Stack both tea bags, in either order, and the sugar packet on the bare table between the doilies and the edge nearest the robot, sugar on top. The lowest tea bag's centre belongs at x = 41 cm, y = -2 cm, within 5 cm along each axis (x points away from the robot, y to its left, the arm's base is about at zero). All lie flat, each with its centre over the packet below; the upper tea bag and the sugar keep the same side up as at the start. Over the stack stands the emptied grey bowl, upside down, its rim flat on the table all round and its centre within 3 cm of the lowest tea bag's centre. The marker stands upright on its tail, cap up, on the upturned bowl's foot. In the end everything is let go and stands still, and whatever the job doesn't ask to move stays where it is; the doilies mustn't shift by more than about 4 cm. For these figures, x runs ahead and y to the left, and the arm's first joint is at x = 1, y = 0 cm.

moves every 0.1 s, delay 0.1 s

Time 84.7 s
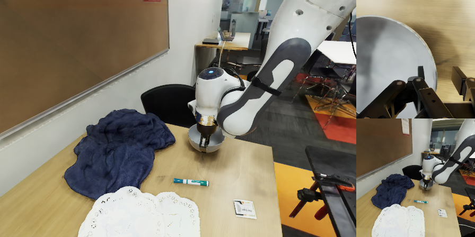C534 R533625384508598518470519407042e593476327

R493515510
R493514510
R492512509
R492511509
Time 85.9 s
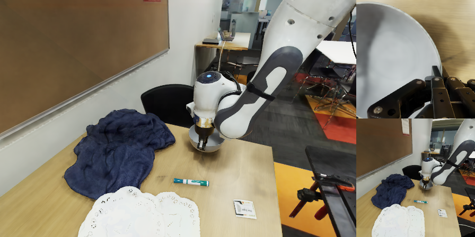C534 R530628386506598519470520407004e591480328

R501505500
R501505500
R501505500
R501505500
R501505500
R501505500
R501491500498500501496
R501477500496500501496
R501461497488500504496
R502445493481499506496
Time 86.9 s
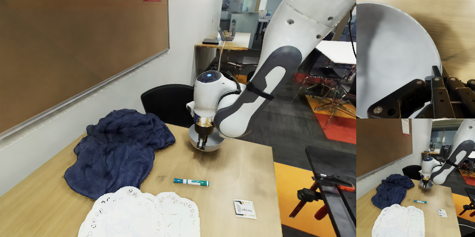C534 R530627387505599516468517407004e595478331

R506436486476499507496
R510433481474498507496
R513440470473497507496
R514449460473496508496
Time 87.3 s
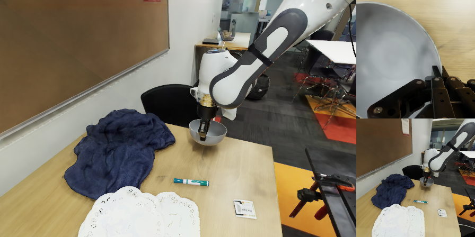C534 R531612386496600492466492406004e606472338

R516458452473496508496
R519463447474496508496
R522466443474496508496
R524467441475496508496
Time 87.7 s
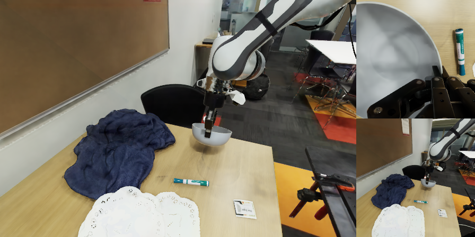C534 R533604376488593466468464412004e616468343

R520472453482496506496
R521472453482496506496
R521471449481497506496
R519473454484497505496
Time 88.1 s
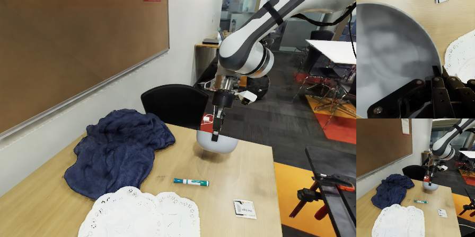C534 R537599365482583448472445421004e622466345

R521474452483497505496
R523473449482497506496
R521475453484497506496
R522475452483497506496
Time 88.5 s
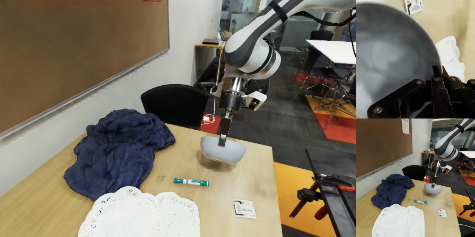C534 R541596354477572434476431432004e627465346

R523475449481497507496
R520476455484497506496
R521478453482497507496
R521478449480498507496
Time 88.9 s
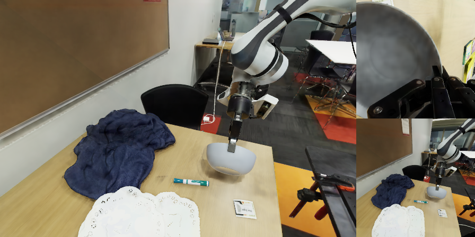C534 R546593344474559424480419444004e630465348

R517481457483498506496
R517482456481498507496
R517481454478498509496
R517480452475498510496
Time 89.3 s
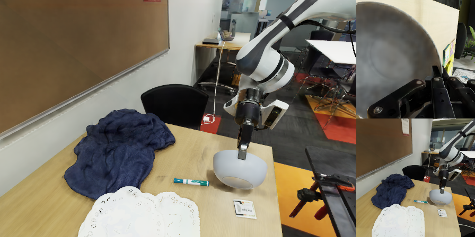C534 R550590333472543414485410459004e633468351

R517480453473499511496
R515485458472499511496
R513489462472500511496
R509496469471500511496
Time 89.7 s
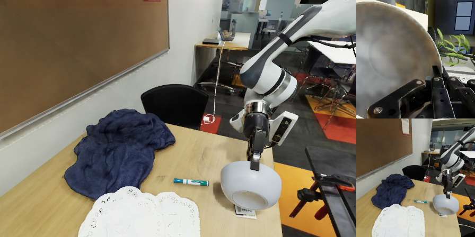C534 R555589322470519407493402483004e636477358

R506502477471500511496
R503506487471500511496
R501508493471500511496
R501509497479499509496
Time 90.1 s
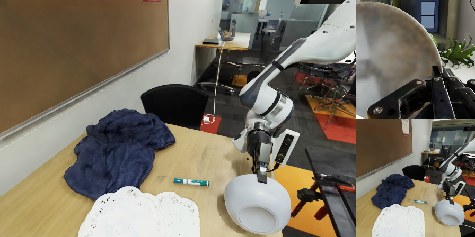C534 R556592316468492406501400508004e638493366

R502510499487498507496
R503507499493497505496
R505502500496496504496
R506497499498495503496
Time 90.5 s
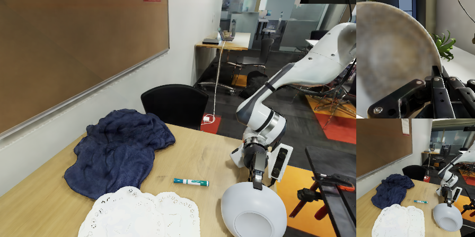C534 R555598316466480408505402520004e638507370

R507499498500495502496
R507502497501495502496
R507502496501495501496
R507504496501496501496
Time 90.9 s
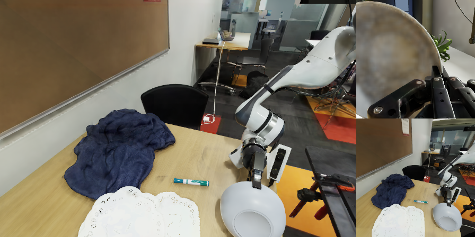C534 R555598317466478408506402521004e638509370

R507507495501496501496
R507508495501496501496
R507510495502496501496
R506510494502496501496
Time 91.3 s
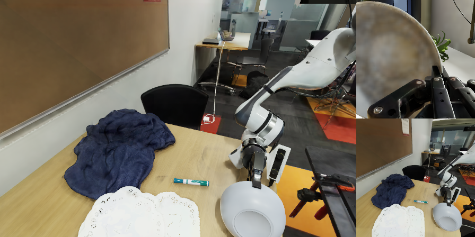C534 R555598317466477409507403522004e638510370

R506510494503496500496
R506510493503496500496
R506510493503496500496
R506510493503496500496
R506510493503496500496
R506510493503496500496
R507510493503496500496
R508512496503496500514
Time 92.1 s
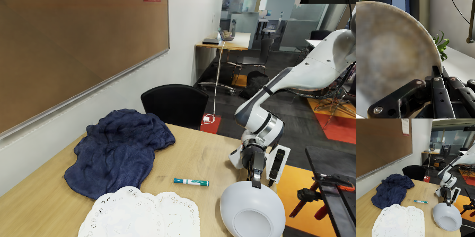C534 R555598318466476409507403523004e638511370

R509515499503496500507
R510517505504496500506
R512514509504496500500
R513513512506495499500
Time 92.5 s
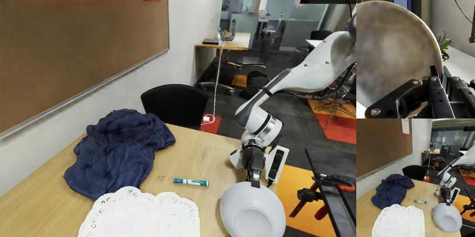C534 R556602320466479408506402520011e637512370

R513509515506495499500
R513503514509495498507
R513502515512495497506
R514505515516495495517
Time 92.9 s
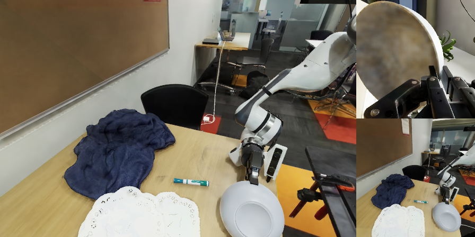C534 R558606325466484407505401515018e638512370

R514504514519495494512
R513507510522495492523
R514508505523495491514
R514509499524494491529
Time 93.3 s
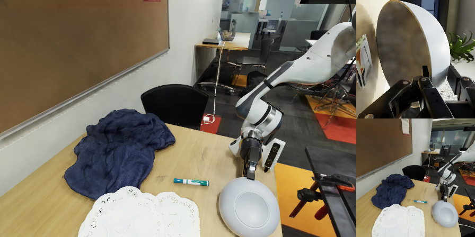C534 R558612332464503407499400497040e637506369

R515510494524494491519
R514511490524494491532
R514512488522494492525
R515505487516494494515
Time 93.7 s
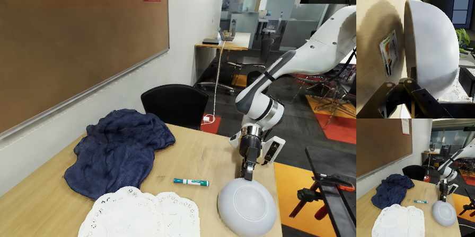C534 R558619333466527410490404475070e633497366

R515504488513495496517
R514503491511496496512
R514503492510496497512
R512500492508496497505
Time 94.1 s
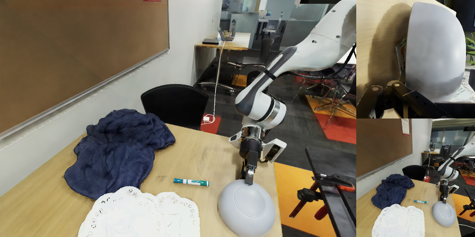C534 R559624332469538413487408464088e630493364

R511499492507496498500
R511498492506496498500
R510498493506496499500
R510498493505496499500
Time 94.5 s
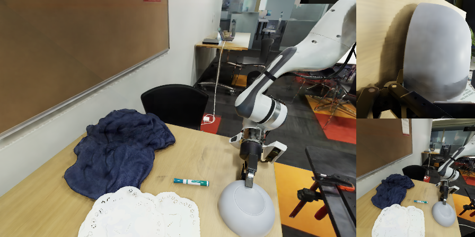C534 R559627332470543415485410460087e629492364

R510497493505496499500
R510495493504497499500
R510494493503497499500
R510494493503497499500
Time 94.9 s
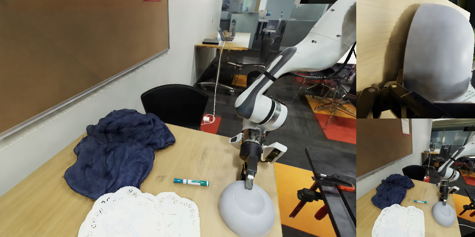C534 R559628332470545416485411458087e628491363

R510494493503497499500
R510494494503497499500
R509494494502497499500
R506494495
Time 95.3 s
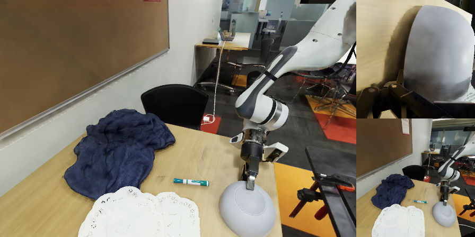C534 R561628331472547416485412456087e628490362

R501494497
R498495499
R498497501
R498498501
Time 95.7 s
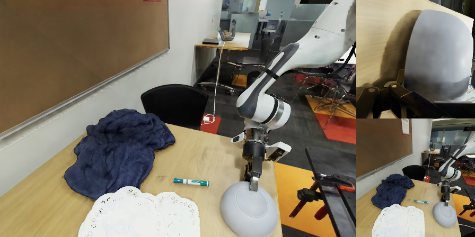C534 R562627330474548416485412455087e627487361

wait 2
R500500504500501500500
R502501508502501500500
R503501514503500499500
R504501518504500499500
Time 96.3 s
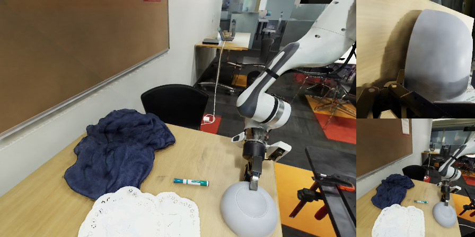C534 R562627331473548417485412454087e627487361

R505502521505500499500
R505502521505500499500
R506503522504499499500
R506503522
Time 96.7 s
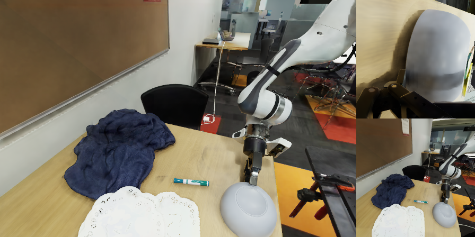C534 R564626336472552419484414451087e628485360

R507501522
R508498522
R502485517502497499500
R496473512504497498500
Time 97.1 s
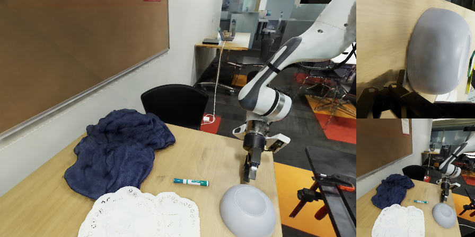C534 R565626342472554420483416449087e628483359

R481475508511496496500
R469481505518494494500
R459493501523494492500
R455502499526494491500
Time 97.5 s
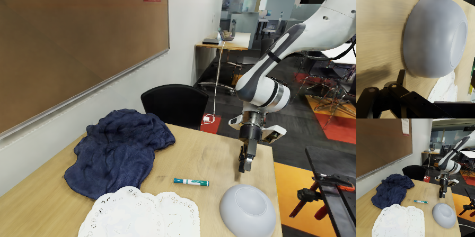C534 R557620346475564427485423438087e624478354

R455508499527494490460
R457511502527495491460
R458512505527496491461
R459513509527496491472
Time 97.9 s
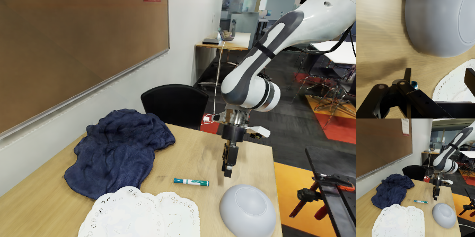C534 R541622345484583446485444419063e612473344

R459513510527496492482
R455513512527496492492
R467510510519498495500
R468510510518498495500
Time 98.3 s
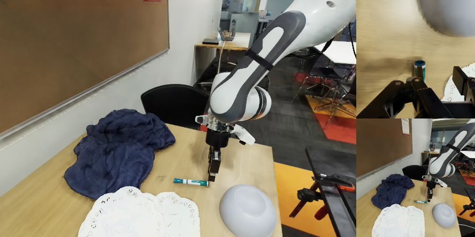C534 R530625346492595468486468406045e601472333

R471511512517499496500
R472513513517499495500
R476513509512500497500
R478515506511500497500
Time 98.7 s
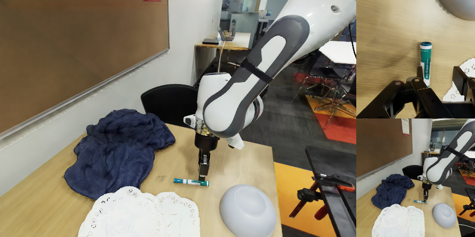C534 R523624348496598483488482402045e595473325

R480516508510500498500
R482517509510500497500
R482516507509500498500
R483516506508500498500
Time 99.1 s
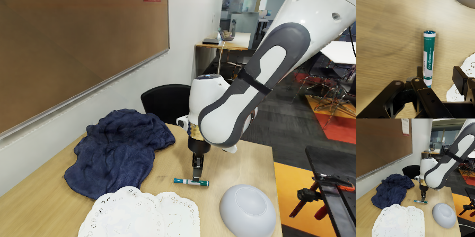C534 R519625349498600491489491401045e591474320

R484515505507500498500
R485515506507500498500
R485515506507500498500
R488515505506500499500
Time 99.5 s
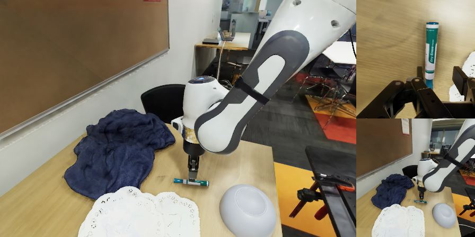C534 R516626349499600496490496401045e588476317

R490514504504500499500
R493514504503501499500
R494513505
R495513504
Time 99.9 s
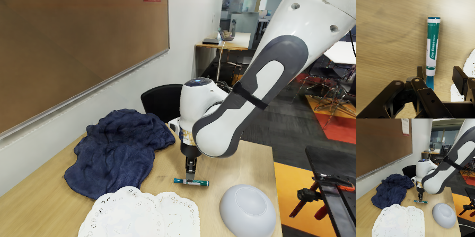C534 R514626349500600498490498401045e587477315

R495513503
R496512502
R497509501
R497504501
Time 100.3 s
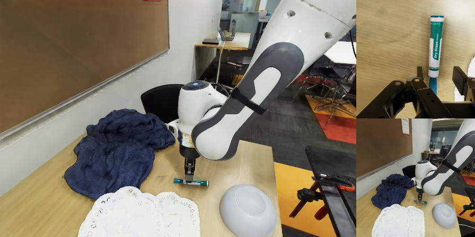C534 R514629350501600500489500401045e585479316

hold
R499498500
R500497499
R502498499
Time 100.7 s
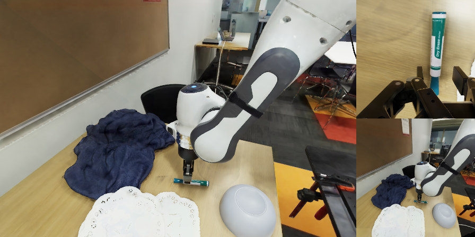C534 R513630350500600500489500401045e585480316

R502498499
R502498499
R502498499
R502498499
R502498499
R502498499
R502498499
R502498499
R502498499
R502498499
R502499499
R502499499
hold
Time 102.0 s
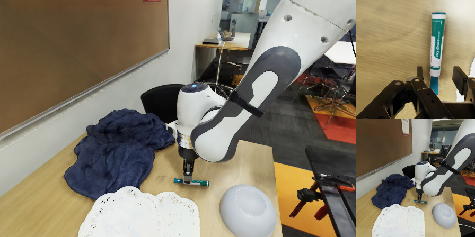C534 R513630350500600500489500401045e585480316

hold
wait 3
R500507500
R500513499
R500517499
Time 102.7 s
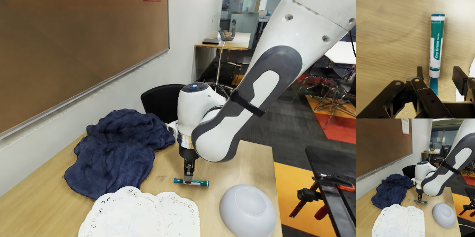C534 R514630350501600500489500401045e585480316

R499519499
R497520500
R496519500
R494518501
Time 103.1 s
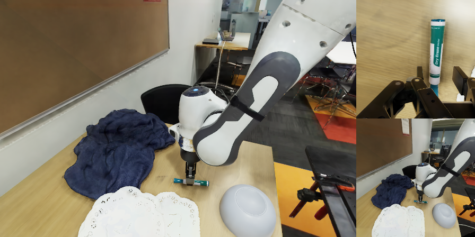C534 R515633350501600500489500401045e584481316

R493516501
R492515501
R491513502
R491511502
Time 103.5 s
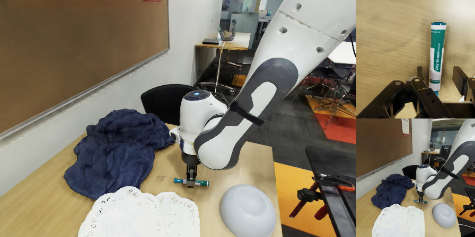C534 R516635349502600500489500401045e584482316

R491510502
R491510502
R491510502500500501460
R491510502500500501460
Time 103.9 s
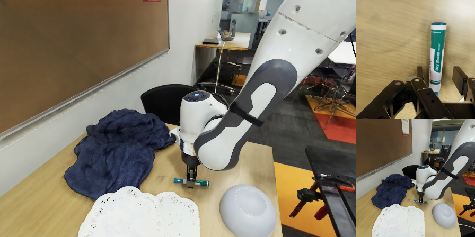C534 R516635349501600500489500401041e583483316

R492509502500500501460
R494507502500500501469
R496503501500500501480
R498502501499500501484
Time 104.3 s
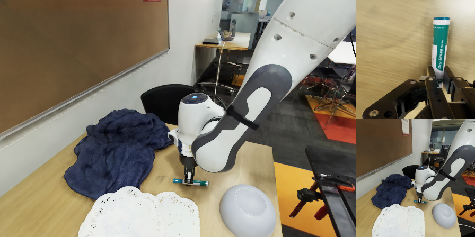C534 R514637350500600500489500401016e583485317

R500502500499500500484
R501502500499500500484
R501502500
R501502499
